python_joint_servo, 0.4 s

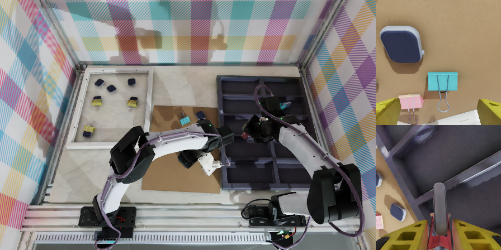R joints 11 75 49 -37 -8 49, 298 -225 115, 40 21 -89, -50 -77 -41, 20. L joints -62 120 93 -69 -19 72, 225 1 71, 24 24 -94, -71 70 0, 69. Camera -167 10 960, 51 0 -86, 0 -100 -1
right.servo_j([0.197, 1.318, 0.860, -0.652, -0.135, 0.848])
right.gripper.move(0.020)
left.servo_j([-1.078, 2.087, 1.630, -1.212, -0.334, 1.249])
left.gripper.move(0.069)

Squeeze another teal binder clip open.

right.servo_j([0.069, 1.628, 1.116, -0.766, 0.455, 1.129])
right.gripper.move(0.008)
left.servo_j([-1.074, 2.104, 1.652, -1.277, -0.414, 1.211])
left.gripper.move(0.070)
